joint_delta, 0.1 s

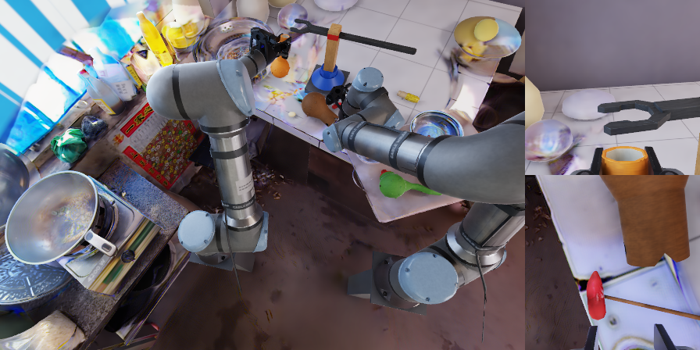R joints -52 -107 -116 -39 92 -10, 505 -72 68, 8 11 -99, 74 -67 -2, 47. L joints -77 -122 -111 38 54 10, 746 183 272, 89 -40 -21, -41 -91 -3, 35. Camera -108 3 973, 38 19 -91, 21 -97 -11

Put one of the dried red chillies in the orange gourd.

R545508451543471522499 L500500500500500500466
